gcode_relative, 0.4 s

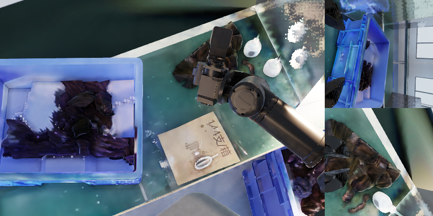R 531 -311 42, 46 -32 -83, -58 -81 -1, 22. L 259 232 190, 95 -12 -29, -12 -99 3, 92. Camera 134 2 1101, 30 -12 -95, -38 -93 0

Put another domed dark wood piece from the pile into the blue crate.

T1 G91 G1 X-20.1 Y2.4 Z-1.7 A-0.2 B-0.1 C27.0 S70.5
